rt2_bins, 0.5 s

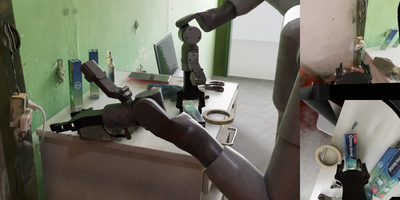R 352 -210 25, -9 16 -98, 88 48 0, 57. L 570 226 146, 94 -13 -30, -14 -99 0, 72. Camera 76 1012 572, 30 -88 -38, -94 -33 0

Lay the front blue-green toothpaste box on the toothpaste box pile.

0 128 129 126 128 128 128 57 128 128 128 128 128 128 0
